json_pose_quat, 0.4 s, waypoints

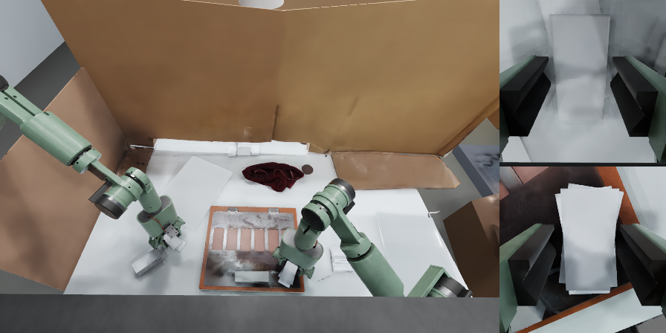R 313 -127 37, 0 0 -100, -51 -86 0, 43. L 407 260 13, -3 2 -100, -77 64 4, 42. Base. Head 0 52. Camera 106 -1 783, 62 0 -78, 1 -100 0
{"right": {"position": [0.313, -0.127, 0.037], "rotation": [0.000, -0.964, 0.265, -0.002], "gripper": 0.043}, "left": {"position": [0.407, 0.260, 0.013], "rotation": [0.007, 0.426, -0.904, -0.016], "gripper": 0.042}, "base": [0.000, 0.000, 0.000], "head": [0.000, 0.900]}

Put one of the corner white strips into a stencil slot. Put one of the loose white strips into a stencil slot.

{"right": {"position": [0.312, -0.127, 0.037], "rotation": [0.000, -0.964, 0.264, -0.001], "gripper": 0.032}, "left": {"gripper": 0.032}, "head": [0.000, 0.898]}
